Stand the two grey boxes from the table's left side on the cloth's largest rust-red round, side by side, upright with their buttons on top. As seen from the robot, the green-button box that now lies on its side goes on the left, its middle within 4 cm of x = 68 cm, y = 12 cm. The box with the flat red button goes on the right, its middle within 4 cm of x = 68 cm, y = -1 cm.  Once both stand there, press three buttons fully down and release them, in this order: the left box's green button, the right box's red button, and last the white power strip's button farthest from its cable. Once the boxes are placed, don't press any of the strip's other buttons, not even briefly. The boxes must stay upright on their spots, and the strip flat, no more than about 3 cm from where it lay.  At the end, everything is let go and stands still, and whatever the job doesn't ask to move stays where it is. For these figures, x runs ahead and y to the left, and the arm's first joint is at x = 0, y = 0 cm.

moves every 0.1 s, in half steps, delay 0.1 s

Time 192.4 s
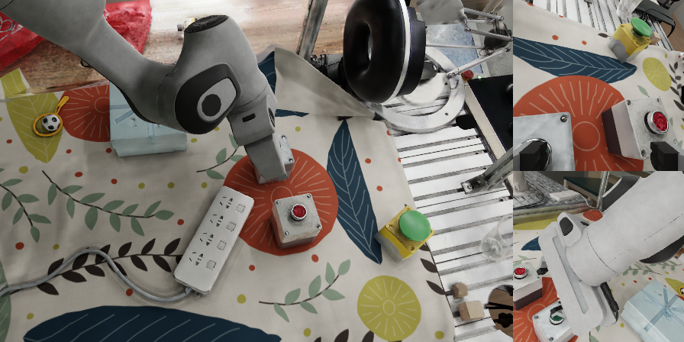C562 R524677349547582468505461408076e411568343

R502520503
R501514502
R498512501
R498512501
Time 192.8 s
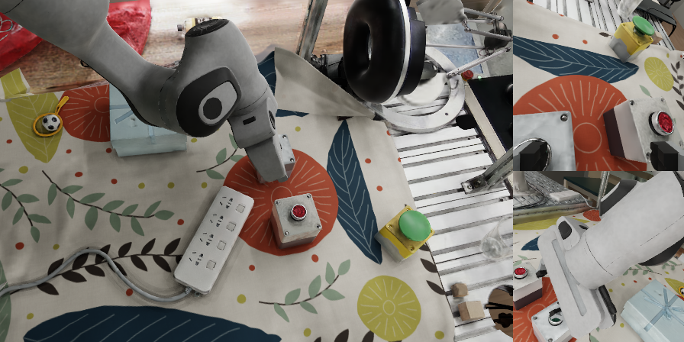C562 R524678350548582468505461408076e411568343

R498512501
R498512501
R498512501
R498512501
R498512501
R500488500
R500464500
R505450478
R510452454
R523482415
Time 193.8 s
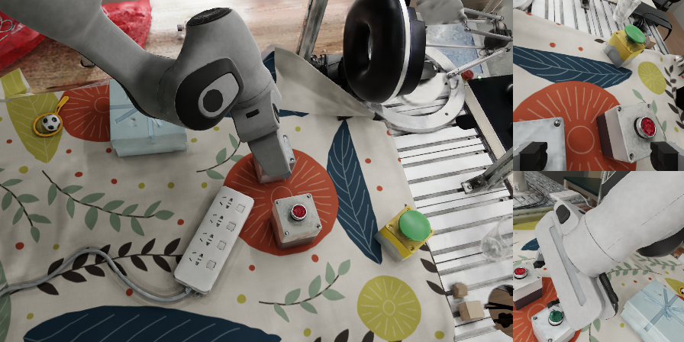C562 R526670345547582468505461408076e412565339

R533498393
R537504384
R533502393
R522512428
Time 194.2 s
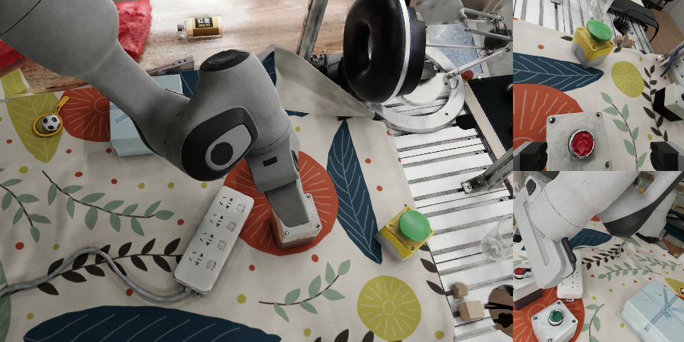C562 R533670321547582468505461408076e417563332

R516522450
R507528484
R504524500
R501518506
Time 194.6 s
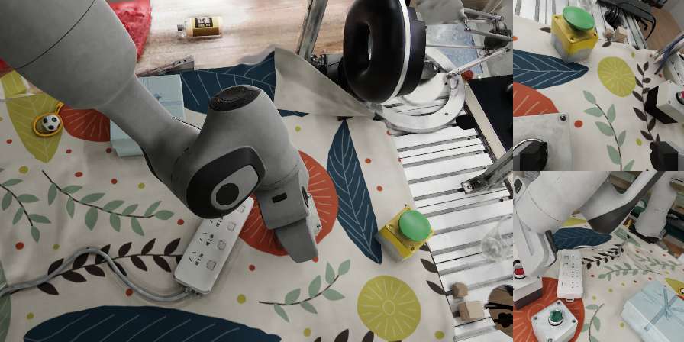C562 R535674315547582468505461408076e422565329

R502516503
R503516501
R503518501
R500514500
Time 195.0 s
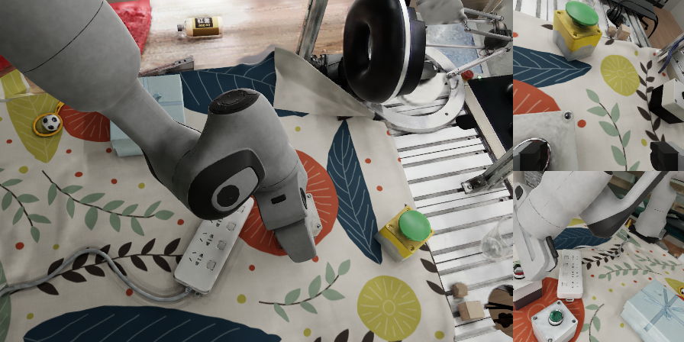C562 R535676315548582468505461408076e422567329

R498514501
R498514501
R498514501
R498514501
R498514501
R498514501
R498514501
R496490500
R496468500
R467464508
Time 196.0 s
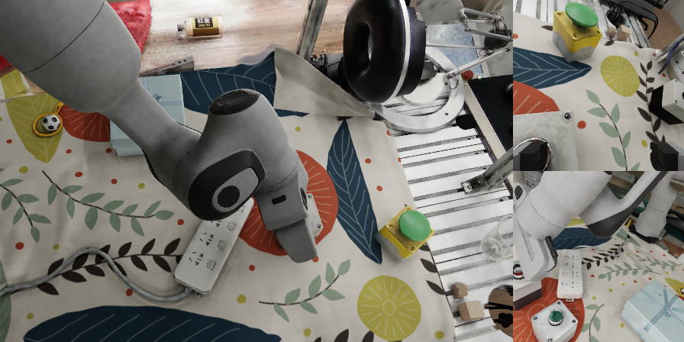C562 R535674315548582469505462408076e420565330

R442474517
R401500530
R383506534
R382520530
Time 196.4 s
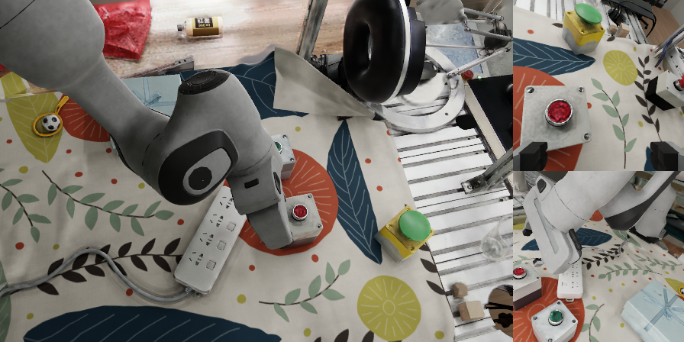C562 R518672321547582468506462408076e411560334

R394534525
R437540513
R468538505
R497518499
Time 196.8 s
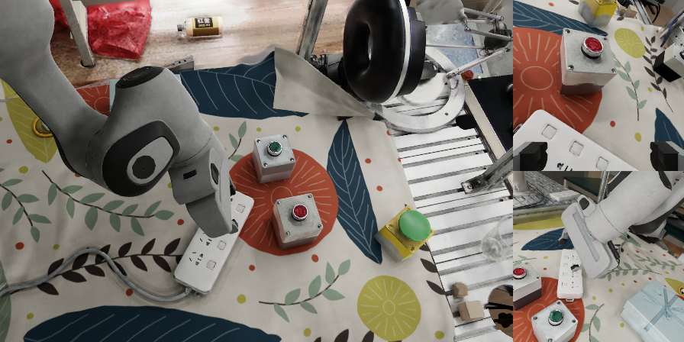C562 R502679324547582468505461408076e402559342

R502506499
hold
hold
hold
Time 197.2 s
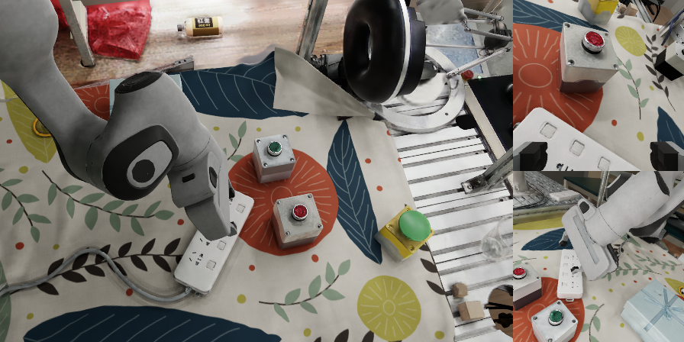C562 R502680324547582468505461408076e403562343

hold
R514514496
R530528491
R539544488
R535550492
R516540500
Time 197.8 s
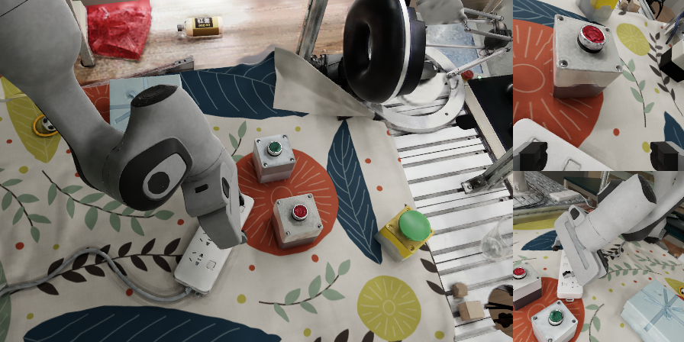C562 R508687322547582468505461408076e409566343

R506526501
R500516500
R500516500
R503516501
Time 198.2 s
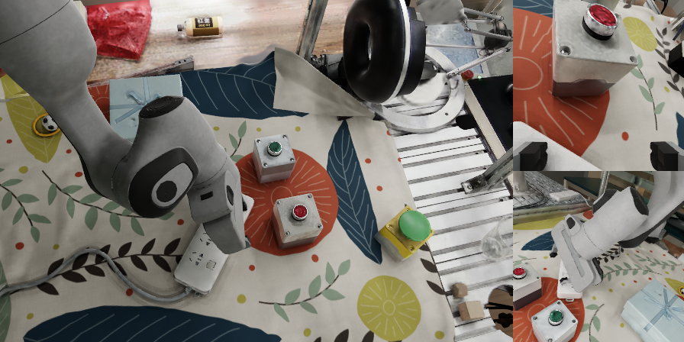C562 R509691322547582468505461408076e411571344

R501516502
R501512502
R500512500
R500512500
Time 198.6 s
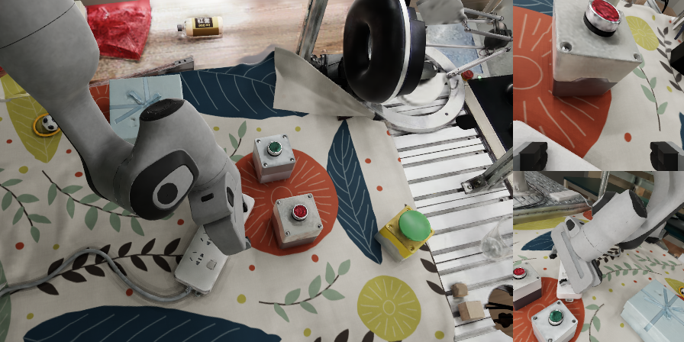C562 R509692322548582469505462408076e411571344

R500512500
R500512500
R500512500
R498512501
R498512501
R497494499
R496474500
R483438499
R472414496
R463412497
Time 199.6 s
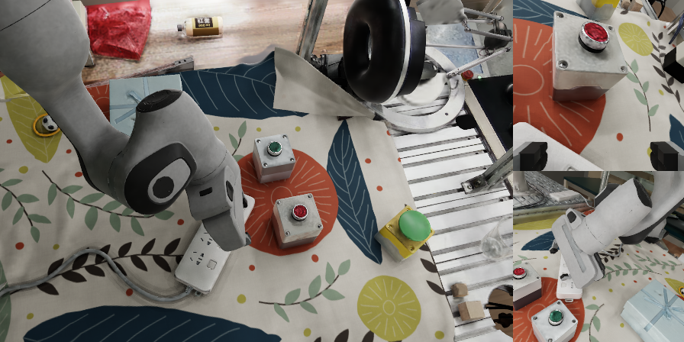C562 R507681322548582469505462408076e407564342

R465422496
R476444496
R483462496
R493486497
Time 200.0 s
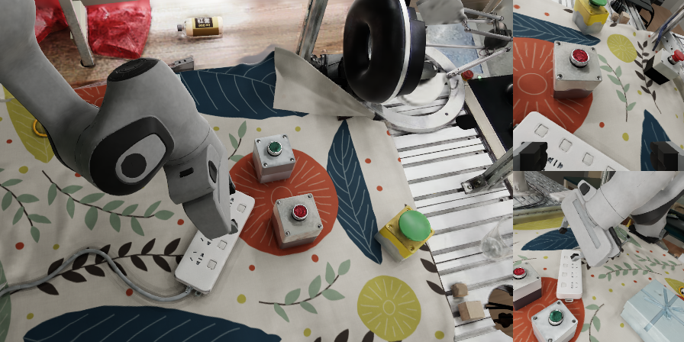C562 R502669321547582469505462408076e398553338

R497496499
hold
hold
hold
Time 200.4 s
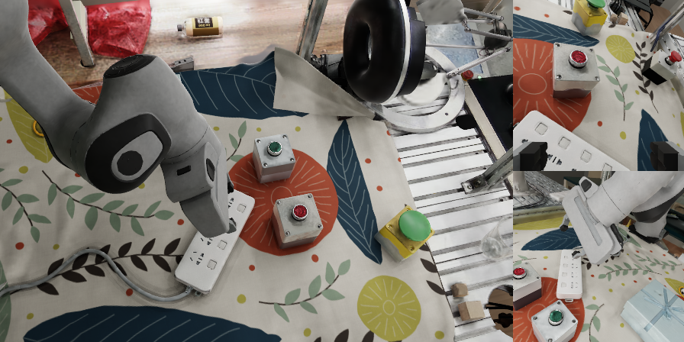C562 R502668321547582469505462408076e397552337

hold
hold
hold
hold
